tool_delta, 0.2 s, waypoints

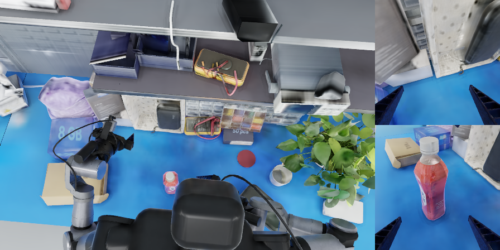R 29 1179 237, -81 42 42, 46 0 89, 103. L -270 1128 473, 26 59 77, 94 4 -35, 103. Camera 1320, 1 91 40, 100 -1 0

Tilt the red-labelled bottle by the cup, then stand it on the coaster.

R501499506501500499500
